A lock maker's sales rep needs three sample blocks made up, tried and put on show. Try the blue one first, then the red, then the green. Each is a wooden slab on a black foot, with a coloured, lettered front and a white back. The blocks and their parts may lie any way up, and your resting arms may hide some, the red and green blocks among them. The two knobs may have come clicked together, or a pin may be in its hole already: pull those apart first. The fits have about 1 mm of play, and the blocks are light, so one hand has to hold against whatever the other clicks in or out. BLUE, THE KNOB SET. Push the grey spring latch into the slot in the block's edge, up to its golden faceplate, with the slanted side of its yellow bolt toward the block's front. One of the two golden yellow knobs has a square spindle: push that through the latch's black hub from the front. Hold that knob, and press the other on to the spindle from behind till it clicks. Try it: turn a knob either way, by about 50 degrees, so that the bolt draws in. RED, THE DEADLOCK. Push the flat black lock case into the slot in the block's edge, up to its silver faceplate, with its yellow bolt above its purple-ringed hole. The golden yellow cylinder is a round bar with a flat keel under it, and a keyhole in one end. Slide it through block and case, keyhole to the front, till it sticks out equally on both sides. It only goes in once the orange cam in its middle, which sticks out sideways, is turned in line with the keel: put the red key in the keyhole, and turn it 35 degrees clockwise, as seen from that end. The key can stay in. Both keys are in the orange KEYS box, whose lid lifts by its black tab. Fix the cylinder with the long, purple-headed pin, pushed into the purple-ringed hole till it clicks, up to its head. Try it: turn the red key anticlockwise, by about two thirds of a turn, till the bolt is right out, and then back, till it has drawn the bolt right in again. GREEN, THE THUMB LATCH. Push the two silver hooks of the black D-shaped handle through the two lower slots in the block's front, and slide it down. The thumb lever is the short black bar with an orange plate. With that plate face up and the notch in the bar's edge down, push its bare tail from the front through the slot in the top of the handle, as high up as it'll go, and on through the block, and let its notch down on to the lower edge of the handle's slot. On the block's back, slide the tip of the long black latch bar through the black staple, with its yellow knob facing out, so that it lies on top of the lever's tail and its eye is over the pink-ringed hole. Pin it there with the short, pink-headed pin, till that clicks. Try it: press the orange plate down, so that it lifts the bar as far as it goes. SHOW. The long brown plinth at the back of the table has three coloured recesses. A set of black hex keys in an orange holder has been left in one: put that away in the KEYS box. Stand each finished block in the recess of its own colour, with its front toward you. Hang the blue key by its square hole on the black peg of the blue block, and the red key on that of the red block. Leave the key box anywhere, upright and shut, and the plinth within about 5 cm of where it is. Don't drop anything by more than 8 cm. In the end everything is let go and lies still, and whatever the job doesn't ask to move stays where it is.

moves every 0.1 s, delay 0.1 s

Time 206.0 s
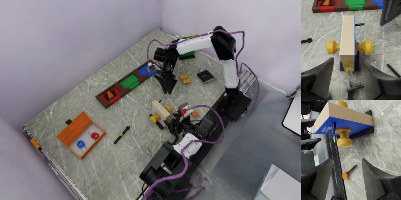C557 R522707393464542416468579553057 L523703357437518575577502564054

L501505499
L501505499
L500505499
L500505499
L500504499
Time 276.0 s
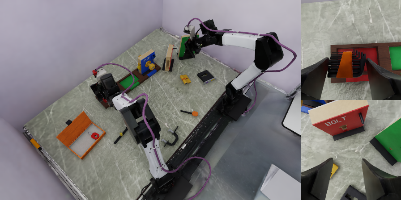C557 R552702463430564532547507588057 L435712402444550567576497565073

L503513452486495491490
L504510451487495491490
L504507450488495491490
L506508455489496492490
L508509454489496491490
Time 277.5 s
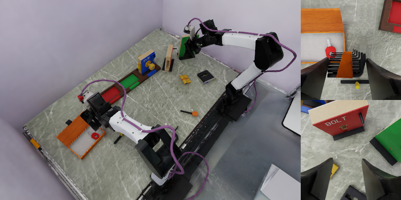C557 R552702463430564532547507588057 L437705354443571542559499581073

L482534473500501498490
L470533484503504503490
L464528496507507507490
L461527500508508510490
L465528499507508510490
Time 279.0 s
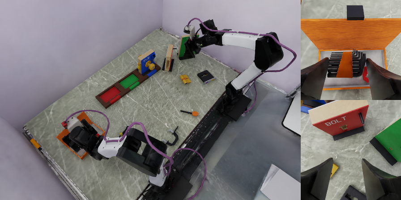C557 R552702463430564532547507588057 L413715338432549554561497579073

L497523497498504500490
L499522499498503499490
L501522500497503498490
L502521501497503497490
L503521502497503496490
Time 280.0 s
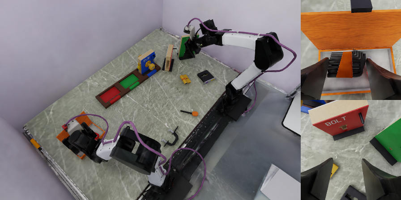C557 R552702463430564532547507588057 L412721337433549556563498578073

hold
hold
L501501500
L502502499501499501490
L503506499501499502490
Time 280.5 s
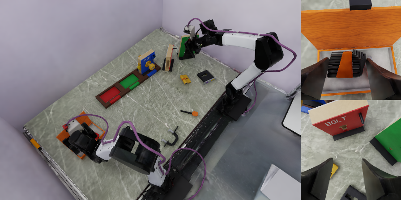C557 R552702463430564532547507588057 L412721337433549556564498577073

L504509498502499503490
L502510498502499503490
L500509499502499503490
L497505500502499503490
L496503501502499503490
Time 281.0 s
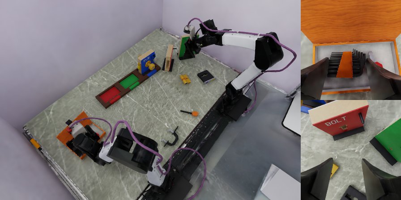C557 R552702463430564532547507588057 L414726336432548556563499577073

L497503501
L498505500
L499506500
L499504500
L499503500
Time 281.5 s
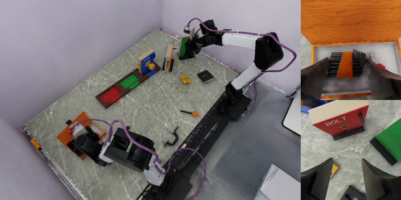C557 R552702463430564532547507588057 L414727337431545557563499577073

L500503499
L501504499
L502504499
L502504499
L502504498
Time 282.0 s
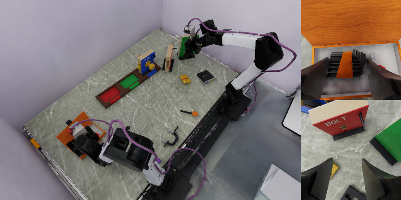C557 R552702463430564532547507588057 L413727337431544557563500577073

L502504499
L502504499
L502504499
L502504499
L501503499
L501503499
L501503498
L501503499
L501503499499499498515
L501503499499499498515
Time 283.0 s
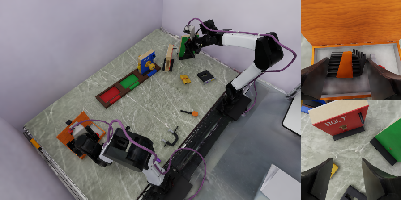C557 R552702463430564532547507588057 L413727337430544557563499577073

L501503499499499498514
hold
hold
hold
hold
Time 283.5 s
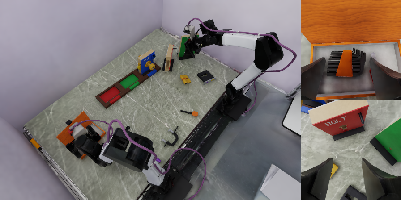C557 R552702463430564532547507588057 L414728337431545556563498578087

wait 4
R505503497499503499534 L501497498
R511506495498506498534 L503495496
R523513490497512496524 L512487496499501499500
R534519485495517494500 L522480497499502497500
R531515486496515495500 L521479497
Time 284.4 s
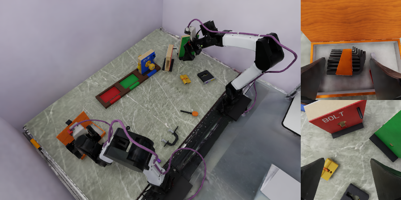C557 R555704461433566534551508586090 L415728336432547556562498578087

R533515488496517494500 L525475506501503496500
R535519488495518493500 L529476514501503492500
R537523485494519493500 L534479518500503490500
R540524484494520492500 L536475522500503489460
R539523484495520493500 L533471522501501489460
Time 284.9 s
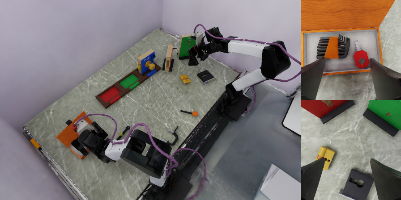C557 R566710457445571543566507574090 L426722338439556556564493576081

R540523484495520492500 L533470523501501488463
R540524483495520492500 L537474520500500487489
R540524484496520492500 L541480518498500486493
R539524484496519492500 L542484515497499486500
R533521486497517493500 L544490512496499486500
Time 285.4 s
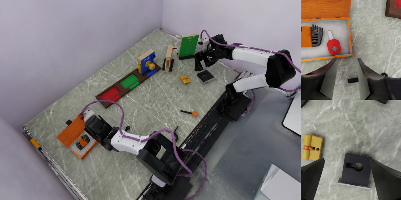C557 R578717451459577550581505559090 L441716345451568555565486575038

R526517489497514494500 L544493510496498487500
R522514491498511495500 L544495509496498488500
R516511493498508496500 L544494507495498489500
R513509495498506497500 L543492506494498490500
R510507496498504498500 L542491504494498490500
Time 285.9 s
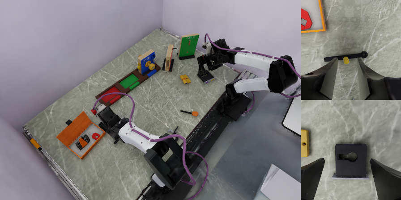C557 R584720448468579553587502549090 L460718348467581548563482575038

R508507496498503498500 L543491500493497491500
R507507496498503498500 L543492496492497492500
R507507495498502498500 L544492493491497493500
R506506496499502498500 L542490489490497494500
R505504497 L541489486489497495500
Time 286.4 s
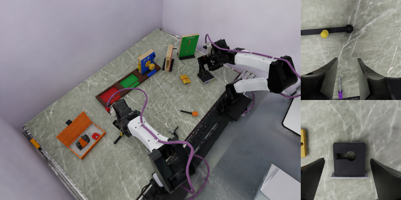C557 R586722448470580553588502547090 L478718346479591535563485577038

R502501499 L540488483489497496500
L538488479488497497500
L537488474487497499500
L535488472486497500500
L532494469486497502500
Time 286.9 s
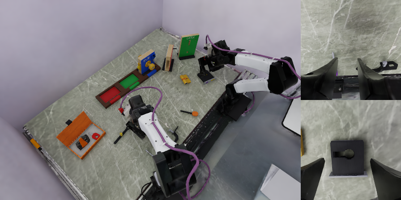C557 R587722447472580553589501545090 L495716339485597518564495577038

L528499466486497503500
L524504466486497504500
L519510465487497505500
L514516465488498505500
L510517468489498506500
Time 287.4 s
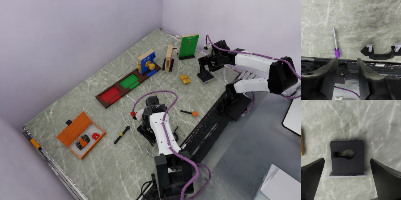C557 R587722447472580553589501545090 L506716328482598502565510575038

L506514475492498506500
L505511481494498505500
L503509485496498504500
L501508486496498504500
L501507486497499504500
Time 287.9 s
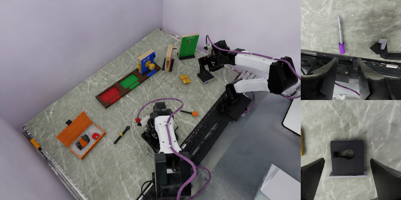C557 R587722447472580553589501545090 L509720321478597493565520574038

L501507486497499504500
L501507486496499504500
L501507486496499504500
L500506488497499503500
L499505490498499503500
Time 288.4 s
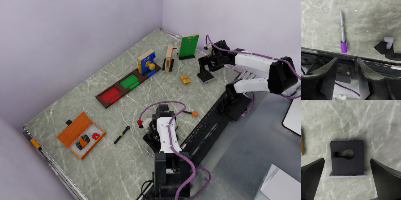C557 R587722447472580553589501545090 L510722318476597490565523573038

L498504492
L498503493
L498503493
L498502494
L499502495
